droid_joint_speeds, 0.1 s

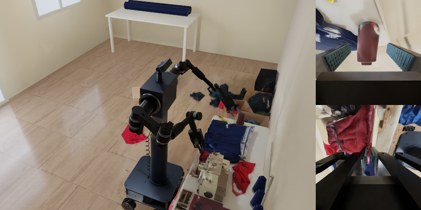R joints -12 68 -97 59 81 162, 404 -101 117, 35 3 -94, -93 -10 -35, 9. L joints 42 9 -72 -11 -36 119, 578 544 83, 74 -45 -51, 52 85 0, 83. Camera 671 -1574 1574, -33 75 -57, 92 40 0

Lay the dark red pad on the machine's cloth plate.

[0.03, -0.02, 0.04, 0.10, -0.01, -0.07, 0.62, 0.00, 0.00, 0.00, 0.00, 0.00, 0.00, 0.00]
